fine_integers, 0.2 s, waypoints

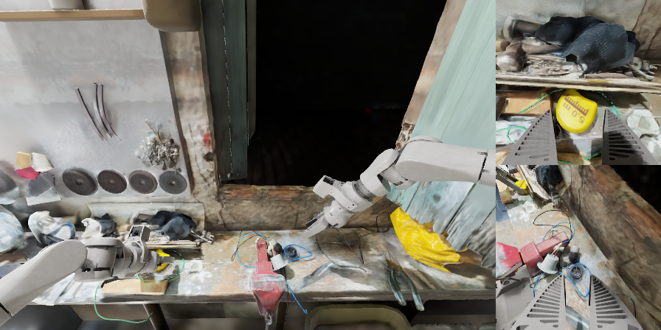R 558 -180 165, 26 43 -87, 86 -50 0, 44. L 532 361 37, 56 2 -83, 5 -100 1, 90. Base. Camera 58 24 699, 87 0 -48, 0 -100 -1
55828,-17985,16497,-24374,-13996,-6567,4436,53153,36127,3712,-29950,-835,-9172,9008,0,0,0

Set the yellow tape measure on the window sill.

55834,-17995,16486,-24377,-13999,-6566,4415,53388,36064,3874,-29947,-829,-9194,8248,-5,0,0
